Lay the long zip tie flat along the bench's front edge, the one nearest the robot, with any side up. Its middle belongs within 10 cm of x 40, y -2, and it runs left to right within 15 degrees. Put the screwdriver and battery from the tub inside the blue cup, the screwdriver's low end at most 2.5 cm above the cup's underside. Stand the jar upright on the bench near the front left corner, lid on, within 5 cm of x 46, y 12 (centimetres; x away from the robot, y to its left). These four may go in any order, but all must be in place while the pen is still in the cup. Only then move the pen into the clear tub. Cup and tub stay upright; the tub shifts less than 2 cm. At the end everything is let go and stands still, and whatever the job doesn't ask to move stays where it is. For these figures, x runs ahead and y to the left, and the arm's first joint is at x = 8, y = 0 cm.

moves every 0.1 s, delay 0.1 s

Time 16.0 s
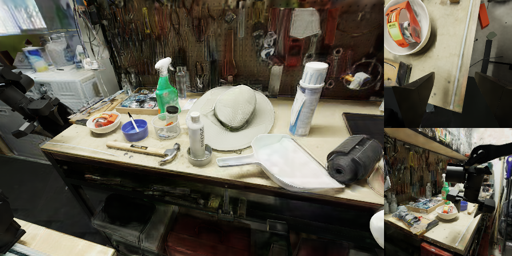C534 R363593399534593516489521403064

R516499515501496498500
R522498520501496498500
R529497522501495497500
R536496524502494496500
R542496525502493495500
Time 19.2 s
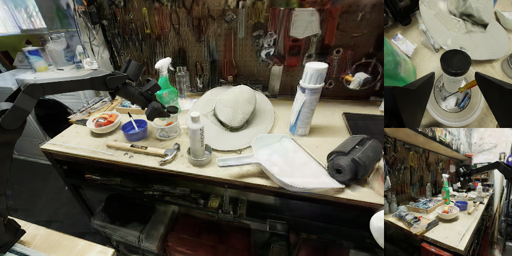C534 R469589413569567526535500407064

R510510503
R510510505
R509508504
R504504502500500500494
R502500500500500500494
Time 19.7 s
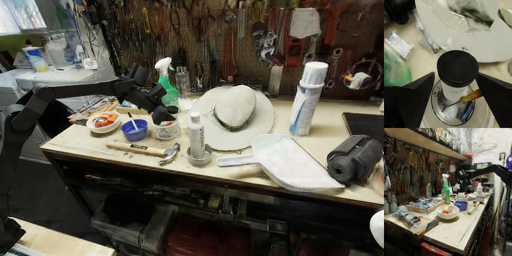C534 R473594415569568526535500406058

R501499500500500500488
R501499500500500500488
R500500500500500500488
R500500500500500500488
R499501500500500500494
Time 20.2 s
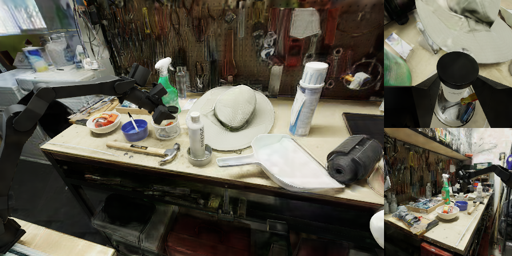C534 R473593415569568526535500406044

R500500500500500500488
R500500500500500500488
R500500500500500500494
R500501500500500500488
R500501500500500500494
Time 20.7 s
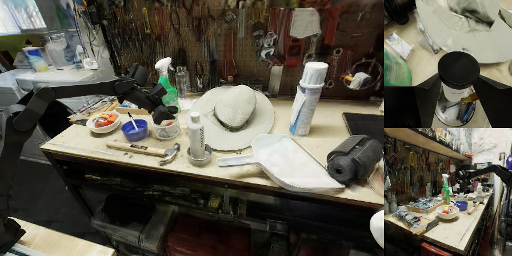C534 R473593415569568526536500407042

R500501499500500500494
R500494500500500500494
R501488501500500500504
R502484501
R503482501
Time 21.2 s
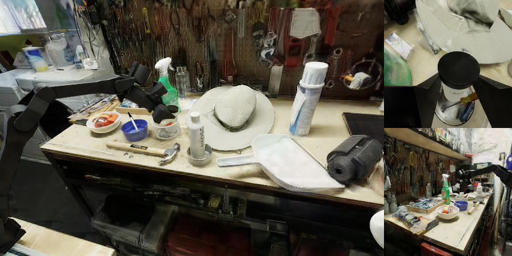C534 R473591415568568526535500406042

R503484500
R502484500
R501484500501500499500
R500482500502500498500
R500482500
